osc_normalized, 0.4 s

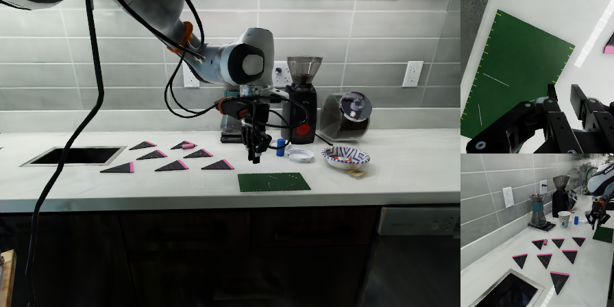R 716 95 56, 0 -1 -100, 15 99 -1, 22. Camera 261 -426 351, 53 76 -38, 82 -58 0

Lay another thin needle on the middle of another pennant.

[0.100, -0.346, 0.003, 0.008, -0.003, -0.019, 0.51]
